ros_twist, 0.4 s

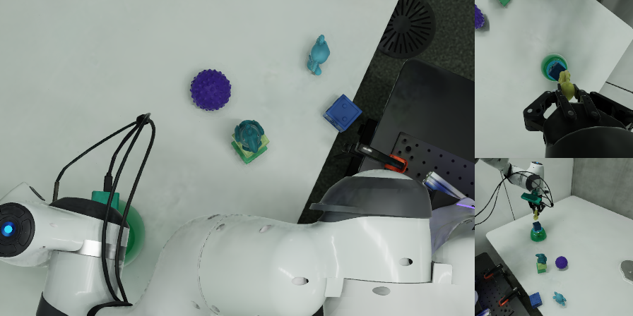R 632 263 227, -5 13 -99, -34 93 14, 33. Camera 415 59 1363, 1 -4 -100, -92 -40 0

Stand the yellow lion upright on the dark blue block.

twist: {linear: {x: 0.004, y: -0.011, z: -0.026}, angular: {x: -0.01, y: -0.01, z: -0.02}}
gripper: {position: 0.000}
